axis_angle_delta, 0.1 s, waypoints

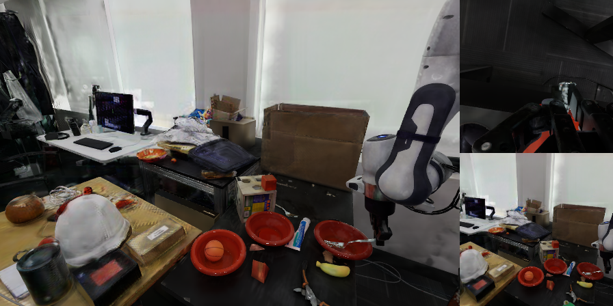R 377 -163 76, -21 -11 -97, -48 87 0, 14. Camera 325 528 564, 70 -62 -36, -66 -75 1

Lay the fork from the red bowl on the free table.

position: 2.8 -2.5 5.6; rotation: 0.50 -0.87 0.01 7.1; gripper: 0.0
